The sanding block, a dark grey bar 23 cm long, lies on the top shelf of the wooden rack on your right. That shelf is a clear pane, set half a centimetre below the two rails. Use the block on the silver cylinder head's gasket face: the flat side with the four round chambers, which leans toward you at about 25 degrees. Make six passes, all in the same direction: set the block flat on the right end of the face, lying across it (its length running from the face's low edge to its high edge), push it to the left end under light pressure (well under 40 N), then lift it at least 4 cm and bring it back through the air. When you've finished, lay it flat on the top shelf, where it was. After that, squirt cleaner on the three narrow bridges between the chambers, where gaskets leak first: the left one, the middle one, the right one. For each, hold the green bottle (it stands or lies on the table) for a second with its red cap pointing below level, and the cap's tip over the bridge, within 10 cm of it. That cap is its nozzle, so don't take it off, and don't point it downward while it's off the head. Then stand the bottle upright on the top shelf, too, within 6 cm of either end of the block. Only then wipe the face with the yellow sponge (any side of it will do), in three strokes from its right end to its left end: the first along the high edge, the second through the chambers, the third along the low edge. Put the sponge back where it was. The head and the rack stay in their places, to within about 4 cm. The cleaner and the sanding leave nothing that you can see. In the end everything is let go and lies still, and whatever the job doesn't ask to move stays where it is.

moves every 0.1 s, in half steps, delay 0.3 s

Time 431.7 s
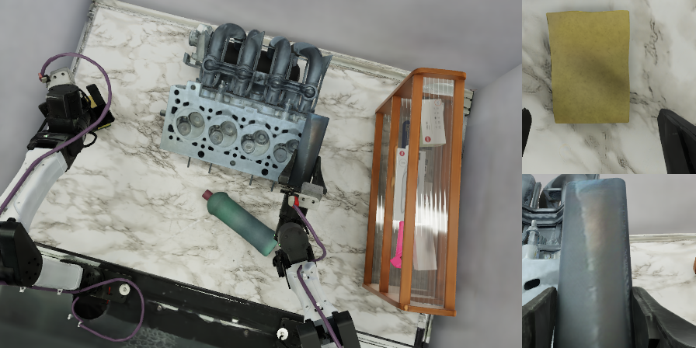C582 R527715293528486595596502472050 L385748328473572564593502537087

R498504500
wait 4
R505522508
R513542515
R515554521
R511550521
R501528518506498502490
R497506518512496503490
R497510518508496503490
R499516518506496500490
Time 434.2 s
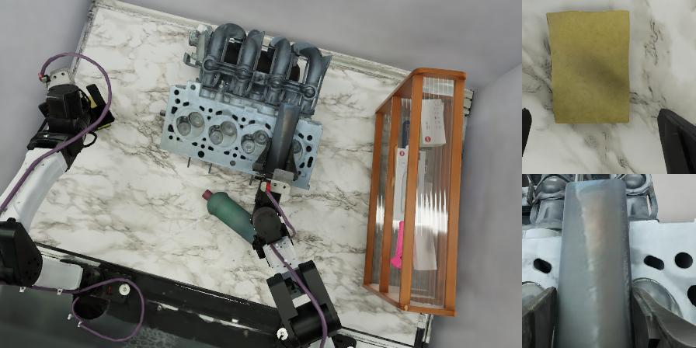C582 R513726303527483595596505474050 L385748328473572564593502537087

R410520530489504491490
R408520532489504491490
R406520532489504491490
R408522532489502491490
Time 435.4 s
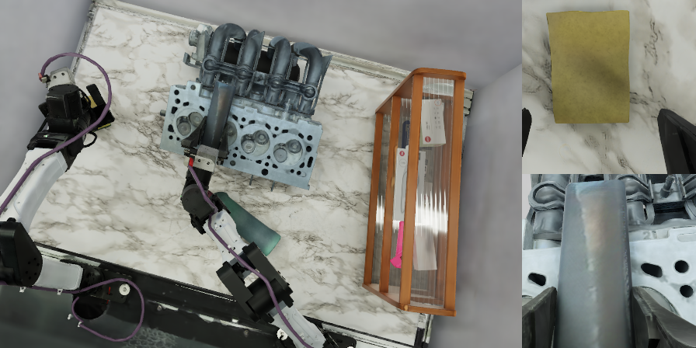C582 R474725316530482594595508471050 L385748328473572564593502537087

R400528525485498485490
R410530522485498485490
R421530519485498483490
R442500498485500483490
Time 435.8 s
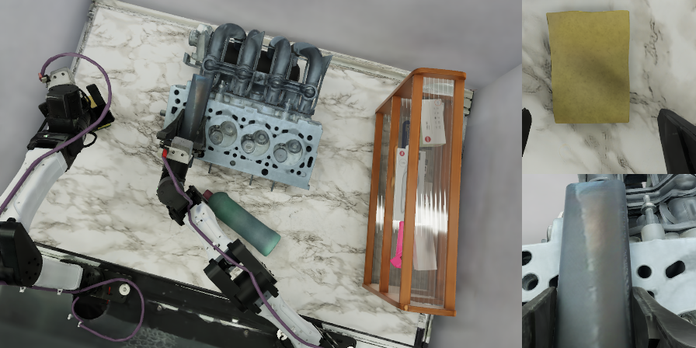C582 R458725322531482593595509470050 L385748328473572564593502537087

R457470479485498483490
R479430454485498483490
R492386437487500485490
R526386436491500489490
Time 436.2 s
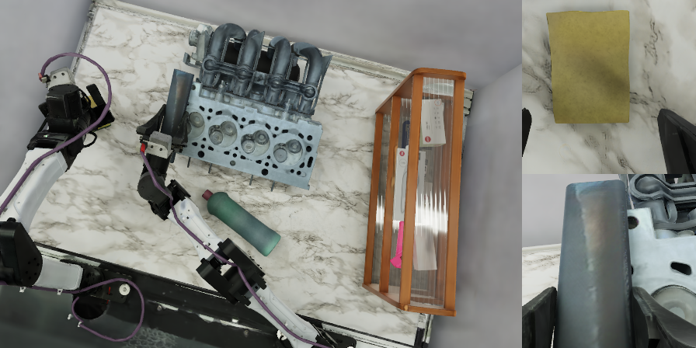C582 R448725324530482594595509471050 L385748328473572564593502537087

R556388446
R575406457
R585430466506498504490
R590446474506498504490
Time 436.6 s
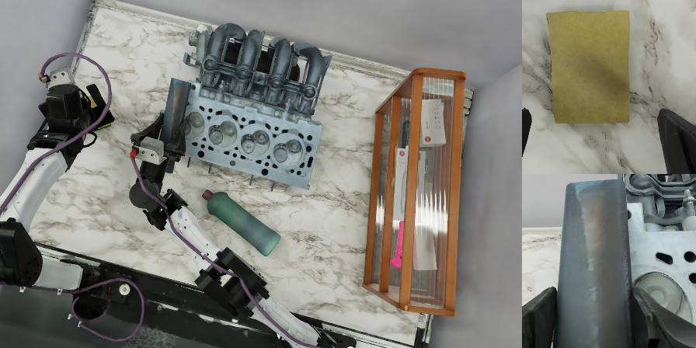C582 R448721317529488595596498470050 L385748328473572564593502537087

R588450476508496507490
R584442476509494509490
R578432473513492511490
R572428473515492511490
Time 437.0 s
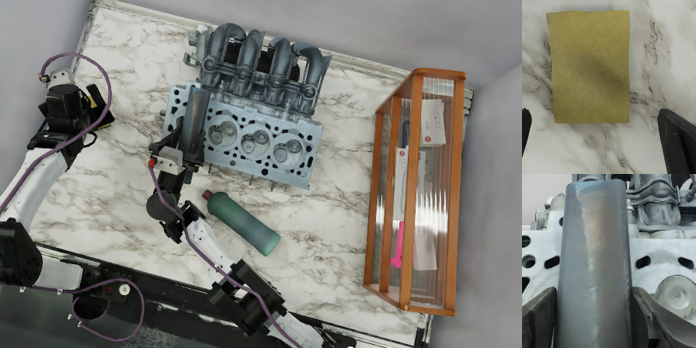C582 R462719310531490595595494469050 L385748328473572564593502537087

R574430473515492511490
R576436473515492511490
R576444473513492511490
R578446473511492509490
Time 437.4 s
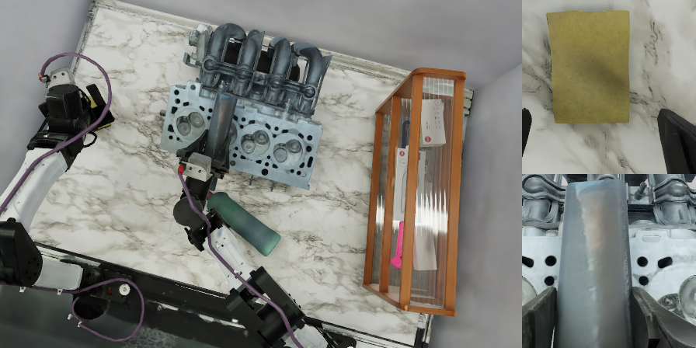C582 R477718306531490594595494468050 L385748328473572564593502537087

R576448473511492509490
R574450473511490509490
R574452473513492509490
R572454475513492509490
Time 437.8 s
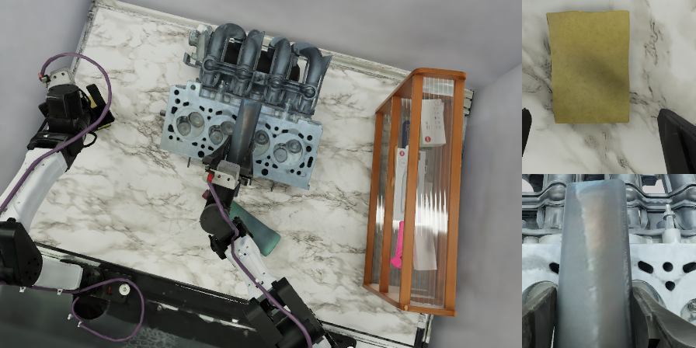C582 R491716302532490594595495468050 L385748328473572564593502537087

R572456475512492507490
R572458475512490507490
R574458473512490507490
R572460475512490507490
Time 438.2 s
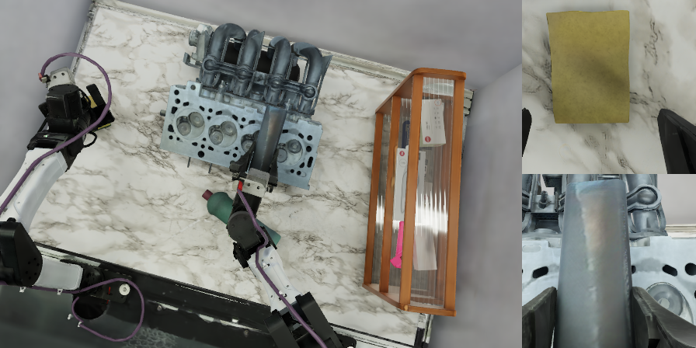C582 R505715298532490594595496468050 L385748328473572564593502537087

R565482484512490507490
R561502494510490505490
R548514501510490505490
R531524510510490503490
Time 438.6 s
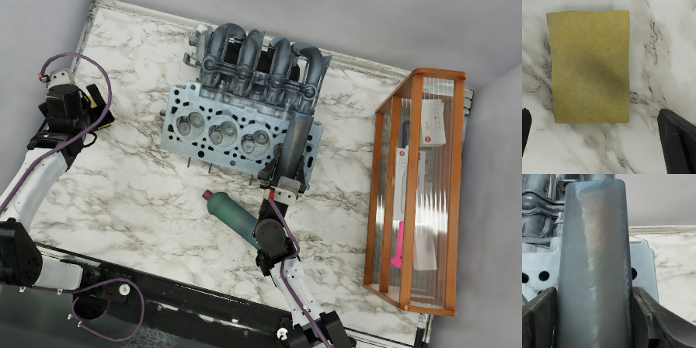C582 R520714294532490594594497467050 L385748328473572564593502537087

R515530521512490505490
R498534526510490503490
R494534524508490503490
R495516520512492503490
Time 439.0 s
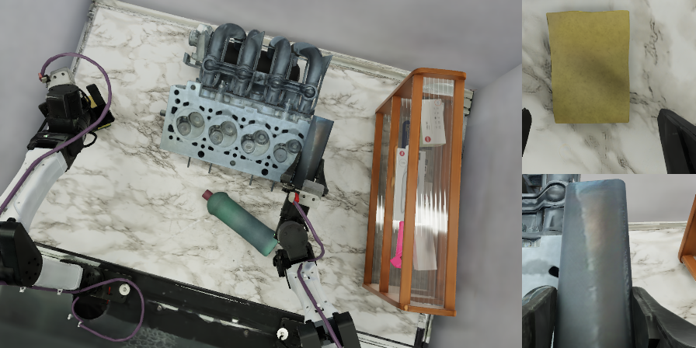C582 R530719293532490594594498467050 L385748328473572564593502537087

R495508518512494503490
R497514518508496503490
R499520518
R487518519
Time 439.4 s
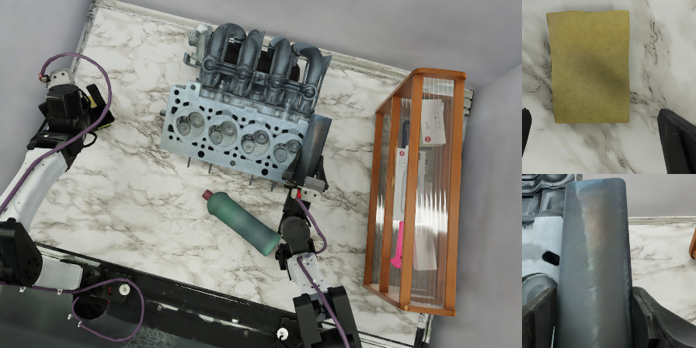C582 R530725296530489595595499470050 L385748328473572564593502537087

R477516520
R456514527
R438516532
R415516536494498498490
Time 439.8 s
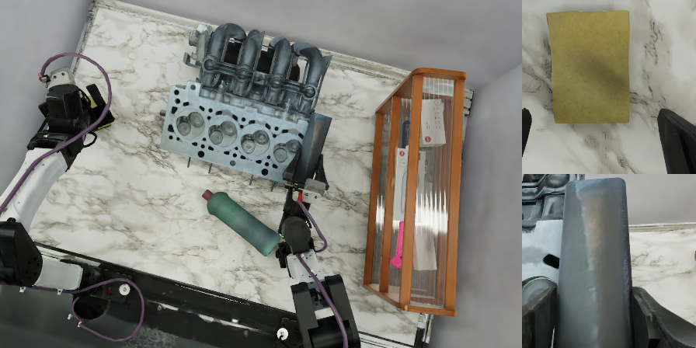C582 R530726297529485594596502471050 L385748328473572564593502537087

R403518538492498497490
R403518536490500495490
R407518536490502495490
R411518534490506493490
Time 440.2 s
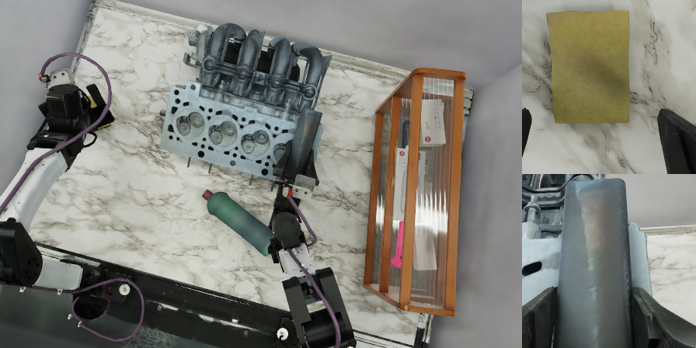C582 R525725300529483594596504471050 L385748328473572564593502537087

R413518534490506493490
R412520532490506493490
R410520532488504493490
R412520532489504491490
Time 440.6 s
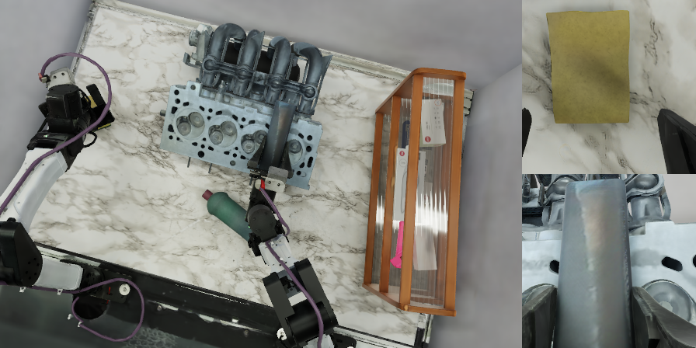C582 R508725305527483595596505473050 L385748328473572564593502537087

R408522532489504491490
R406522532489502489490
R406524530487502489490
R404524530487502489490
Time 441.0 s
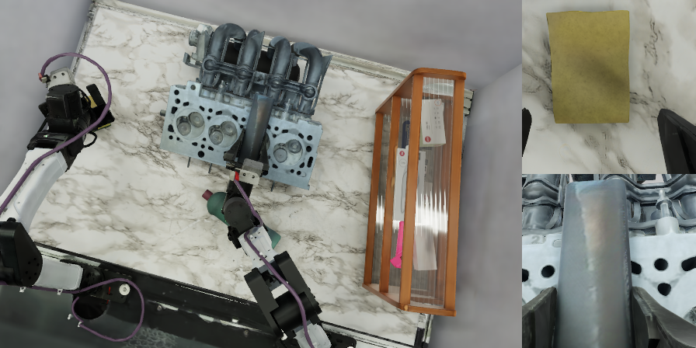C582 R496725309529482594596507472050 L385748328473572564593502537087

R404524532487502489490
R404524530487502489490
R402526529487500487490
R400528527485500487490
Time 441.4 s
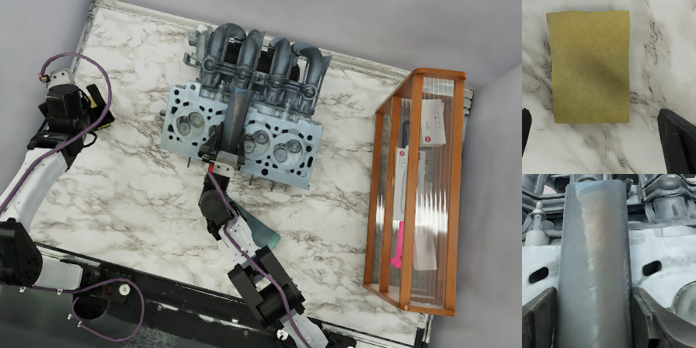C582 R482725314529482594596507471050 L385748328473572564593502537087

R402526527485500487490
R400528527485500485490
R400528527485500485490
R402530527485500485490
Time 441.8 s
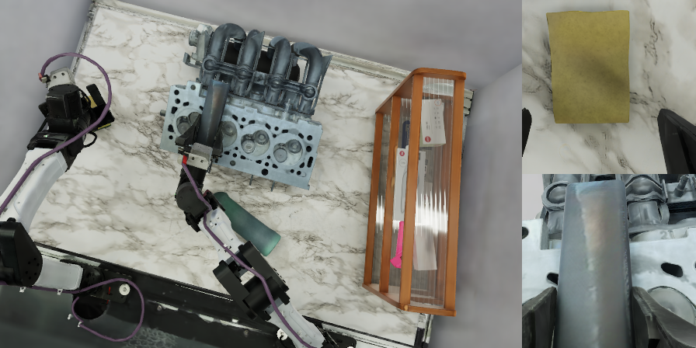C582 R469725318530482594595508471050 L385748328473572564593502537087

R410530522485498485490
R419532519483498483490
R442502498483498483490
R457472479483498483490
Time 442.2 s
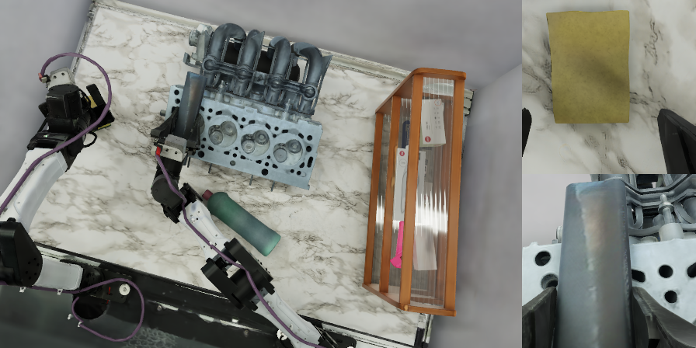C582 R455724323531481593595510470050 L385748328473572564593502537087

R479432452485498483490
R492388435487500485490
R498388446491500487490
R498388464
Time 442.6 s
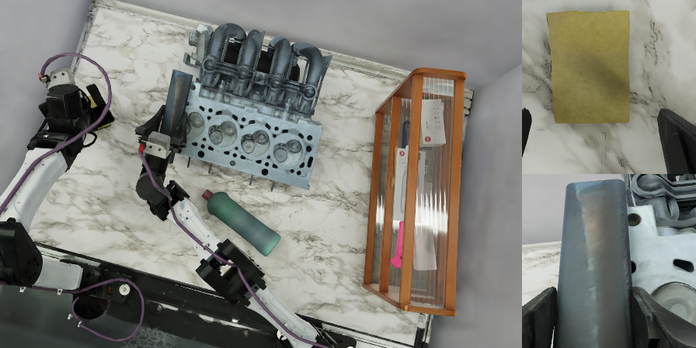C582 R448725323530483594595507471050 L385748328473572564593502537087

R495408482
R495444488
R493460487
R493460489
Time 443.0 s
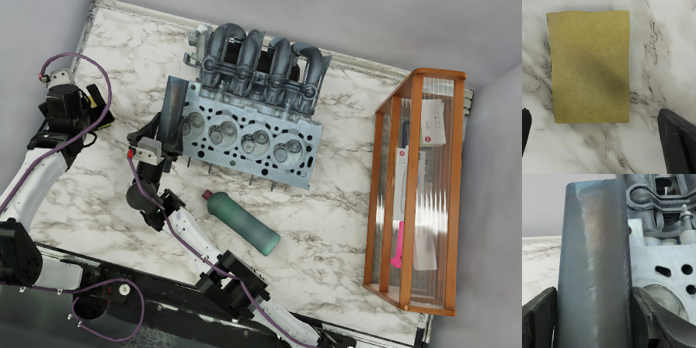C582 R447717317530486594595502470050 L385748328473572564593502537087

R495460492
R495458492
R495464492
R494476494
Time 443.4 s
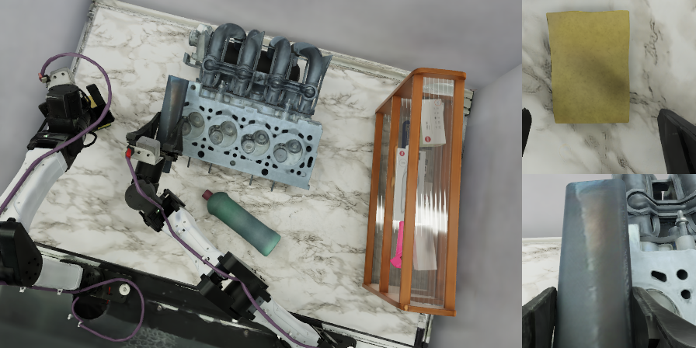C582 R447716317530486594595500470050 L385748328473572564593502537087

R496494498
R498508502
R500514504
R500514504
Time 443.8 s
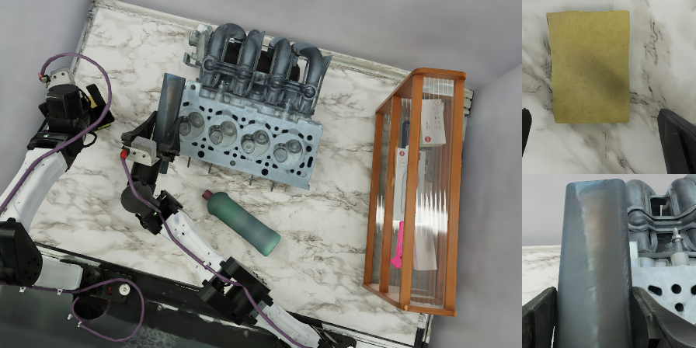C582 R447710316529486594595500470050 L385748328473572564593502537087

R500514504
R500512504
R500512504
R498512504
R498512502
R496512502
R496512502
R498512502
R498510502
R498510502
R496510502
R526510494
R555510484
R578506475
R600466473506502506490
R612412478517504519490
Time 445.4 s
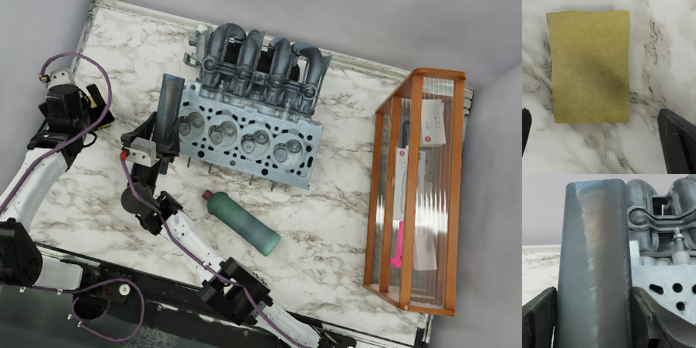C582 R447713315528486595596498472050 L385748328473572564593502537087

R585382486522504526490
R581384483524504528490
R578408479520502523490
R590440468513502517490
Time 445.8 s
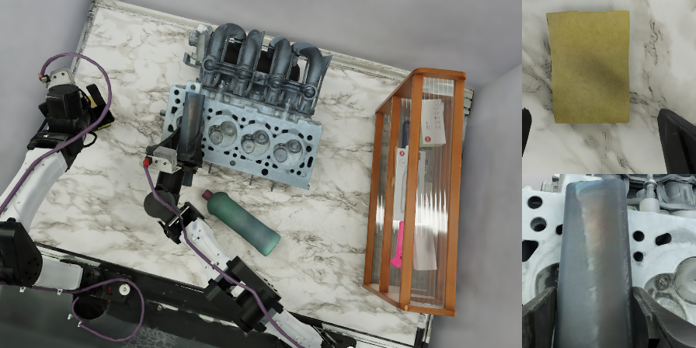C582 R457726311525493597595485474050 L385748328473572564593502537087

R602452471511504513490
R608448473513504513490
R610440473515504515490
R604434471517504517490
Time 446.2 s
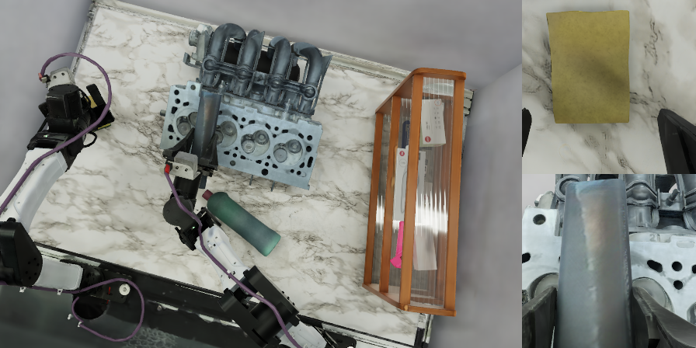C582 R469718307526490596596492474050 L385748328473572564593502537087

R602434471517502517490
R600436469517502517490
R598444469515502515490
R600450469515502513490
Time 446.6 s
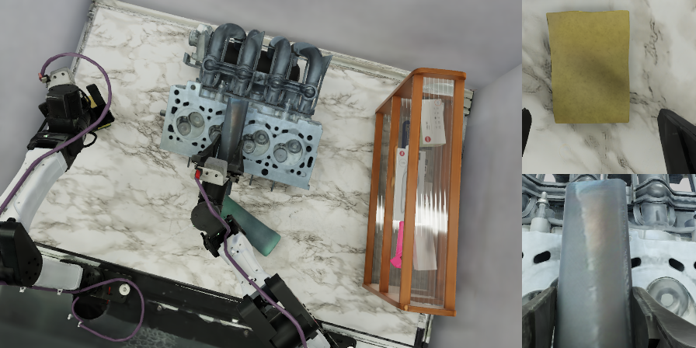C582 R484718304527491596596492473050 L385748328473572564593502537087

R598452469515502513490
R596454468515502513490
R598454469515502511490
R596452468517502511490
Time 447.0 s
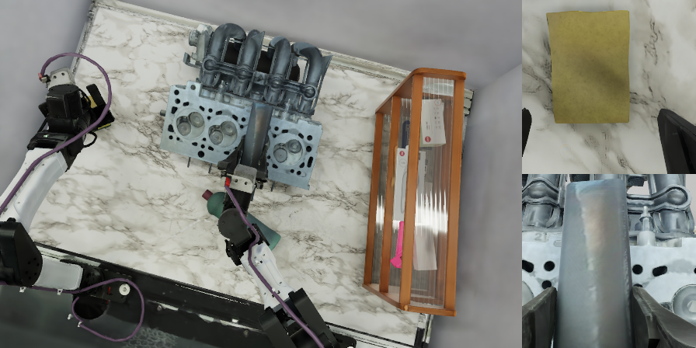C582 R498716300527491596596493473050 L385748328473572564593502537087

R596454468517502511490
R592472476517502511490
R587490486517502511490
R575500493515502509490
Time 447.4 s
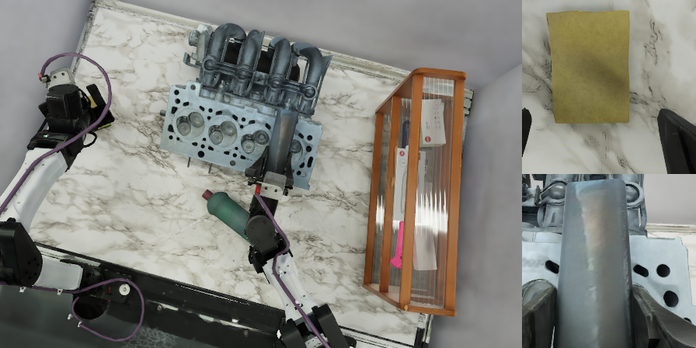C582 R511716296527492596596494473050 L385748328473572564593502537087

R556512502515502509490
R539520511515500509490
R523526518516500507490
R517528515514502507490
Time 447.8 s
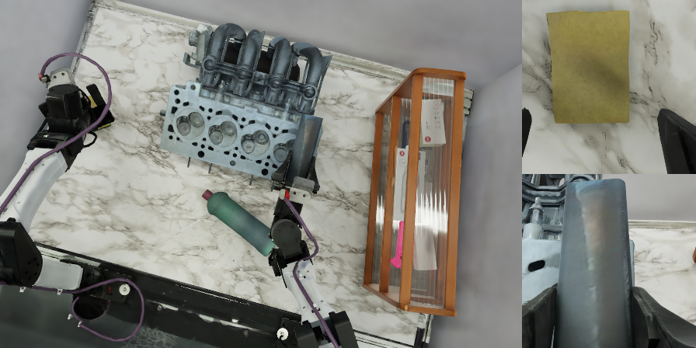C582 R525718294528492596596495472050 L385748328473572564593502537087

R517514511516504507490
R517508509514506505490
R521514509508506505490
R521520509506506504490
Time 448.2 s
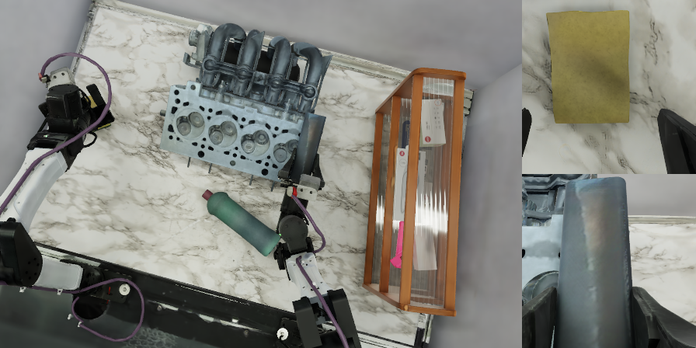C582 R528725297526490596596498474050 L385748328473572564593502537087

R511518511502508502490
R501516512500508502490
R481516517496510502490
R460516523496508502490
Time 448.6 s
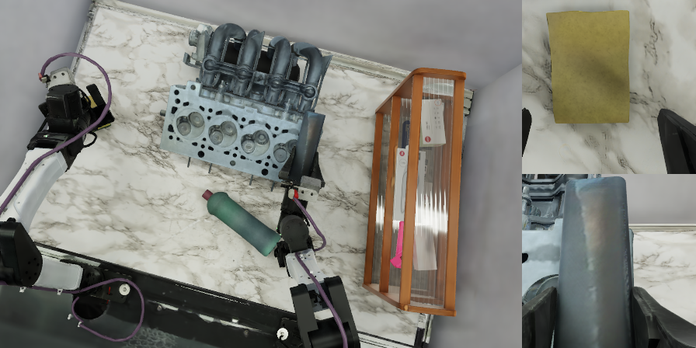C582 R528726298525485596597501475050 L385748328473572564593502537087

R440518526494508500490
R428520529492508499490
R428520527492512497490
R432520527492514497490
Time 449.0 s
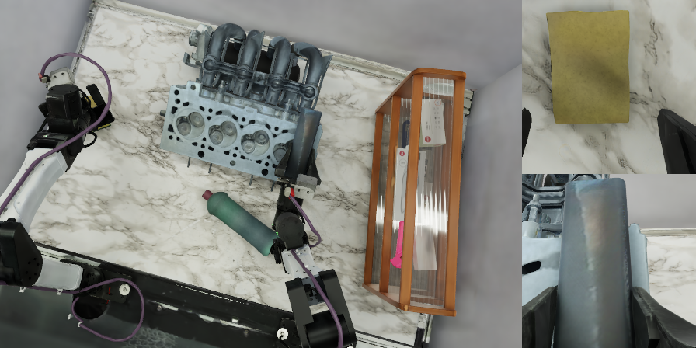C582 R524725300525483595597503475050 L385748328473572564593502537087

R436520528492516497490
R440520526490516497490
R438520526490516495490
R434520526490514495490
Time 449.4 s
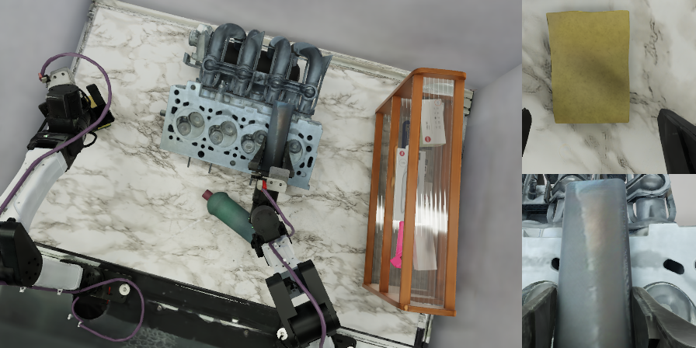C582 R508725305522483596597504478050 L385748328473572564593502537087

R436522526490514495490
R434522526490514495490
R432522527490514495490
R434522528488514493490
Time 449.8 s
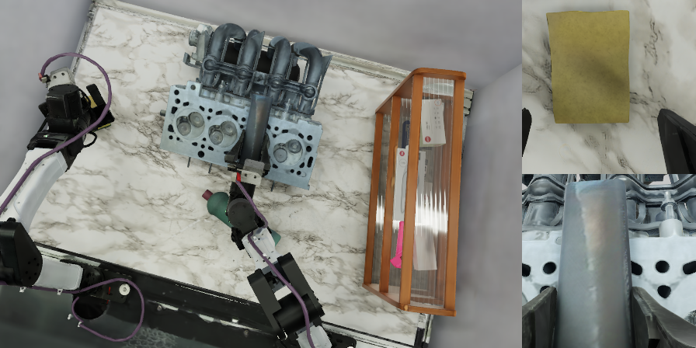C582 R495725309524483596597504477050 L385748328473572564593502537087

R430524525488512493490
R430524525488512493490
R430524525488512493490
R428524525488512493490
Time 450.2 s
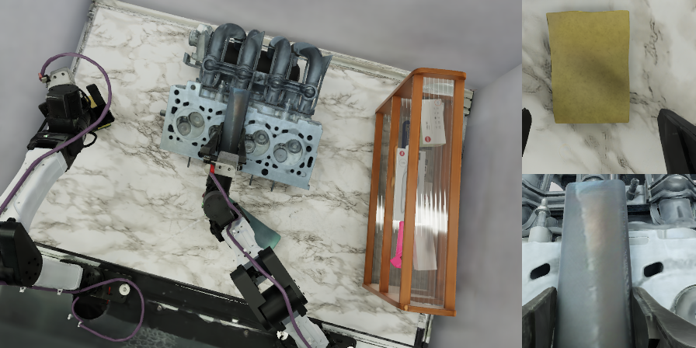C582 R482725313525482595597505476050 L385748328473572564593502537087

R428526525488510493490
R430526525487510491490
R428526525487510491490
R426528527487510491490
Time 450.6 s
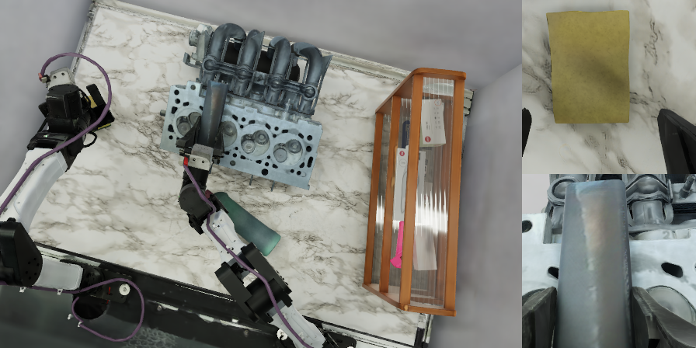C582 R469725317525482595597506475050 L385748328473572564593502537087

R428528525487510491490
R436530522487510489490
R447530518487510489490
R466492494487508489490
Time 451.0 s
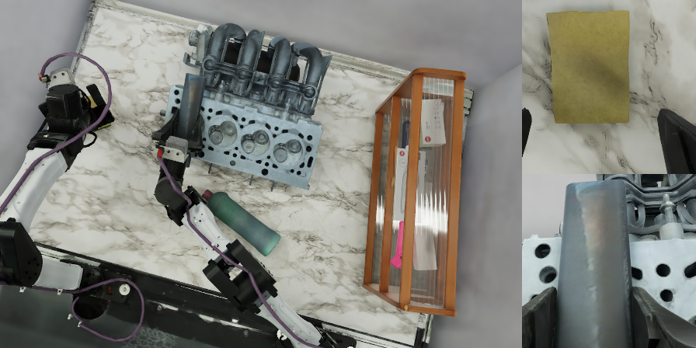C582 R455725322526482595597507475050 L385748328473572564593502537087

R482454473487508489490
R503422452485508489490
R516386441485508491490
R546374439486508497490
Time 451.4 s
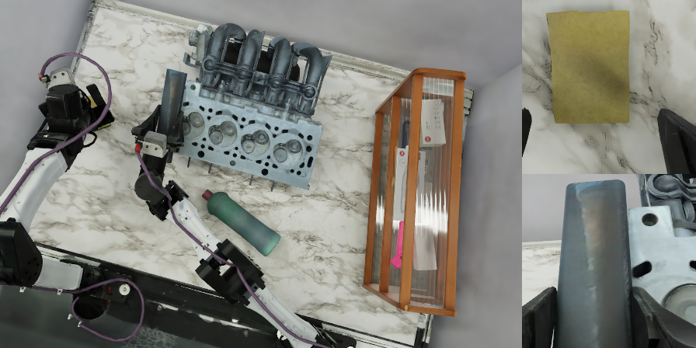C582 R445725324526482595597506475050 L385748328473572564593502537087

R547376457496508506490
R567386460499506510490
R569412465499506512490
R587442460491504507490
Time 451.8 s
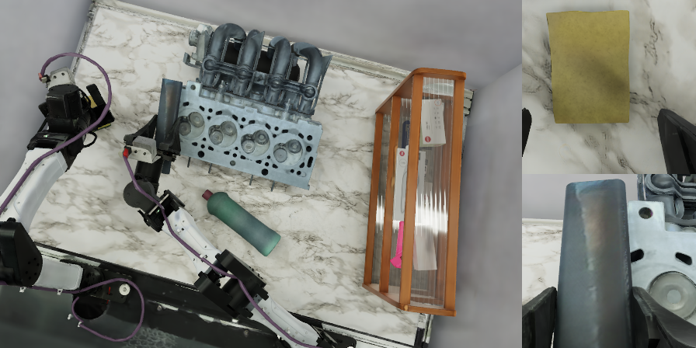C582 R444720317524489597597495476050 L385748328473572564593502537087

R597440464491504507490
R600434467493504510490
R604424467497504512490
R603424465497502512490
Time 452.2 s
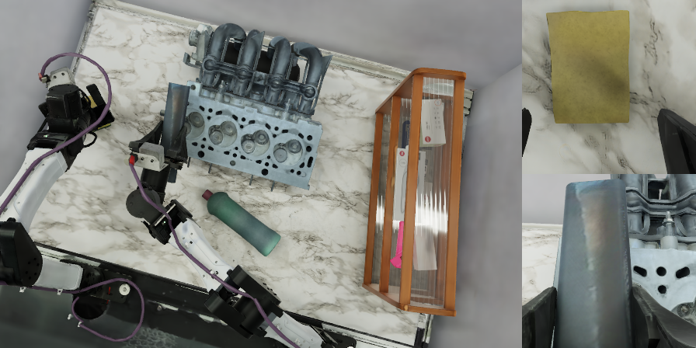C582 R451713311523493597597495476050 L385748328473572564593502537087

R597434464497502510490
R597444464495502510490
R601450463495502510490
R597458462493502508490
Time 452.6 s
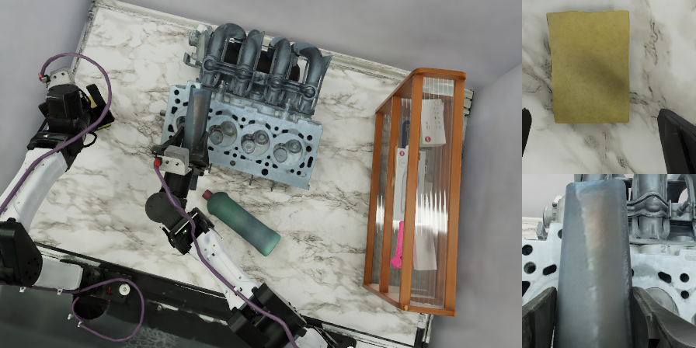C582 R465708306522498597597495477050 L385748328473572564593502537087

R601456463493504508490
R601454463495504508490
R597458462495504508490
R601462461496504506490
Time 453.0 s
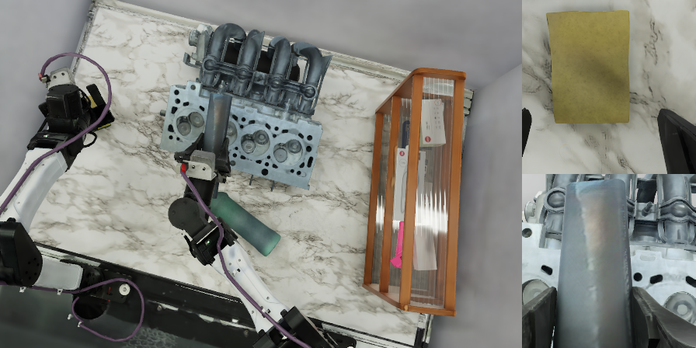C582 R477704302520503598598495480050 L385748328473572564593502537087

R601462461496504506490
R597466460496504506490
R599466459496504506490
R599466459496504506490
